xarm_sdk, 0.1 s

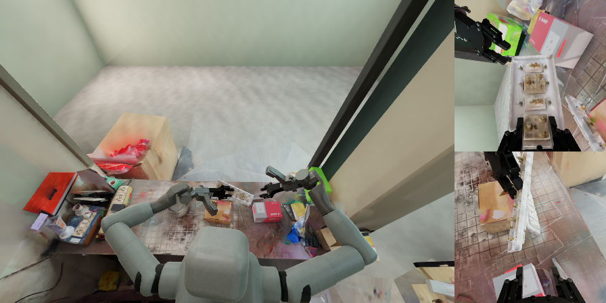R 429 -199 183, 6 69 -72, 96 -24 -15, 38. L 431 -21 163, 23 -89 -40, -41 28 -87, 34. Camera -52 -32 1102, 64 4 -76, 5 -100 -1
right.set_servo_cartesian([429.2, -199.1, 182.6, -168.0, -42.6, 67.5])
right.set_gripper_position(460)
left.set_servo_cartesian([431.4, -20.6, 163.4, -114.5, -17.1, -157.6])
left.set_gripper_position(411)

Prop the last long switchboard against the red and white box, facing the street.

right.set_servo_cartesian([431.5, -203.3, 195.7, -160.1, -40.2, 59.7])
right.set_gripper_position(464)
left.set_servo_cartesian([455.3, -42.7, 170.4, -110.5, -9.6, -160.5])
left.set_gripper_position(262)
